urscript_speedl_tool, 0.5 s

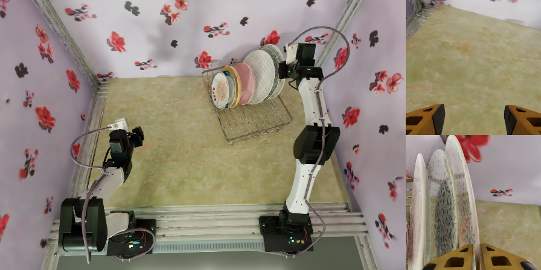R 337 746 723, -5 63 77, 99 -6 11, 4. L -318 851 475, -13 46 88, 96 -15 22, 51. Camera 982, -1 88 47, 100 2 0

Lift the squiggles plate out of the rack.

speedl(in_tool([0.021, -0.024, -0.037, -0.14, 0.14, -0.16]), a=5) # right
rq_move(255) # right
speedl(in_tool([0.045, 0.097, -0.081, -0.26, -0.12, -0.41]), a=5) # left
rq_move(118) # left
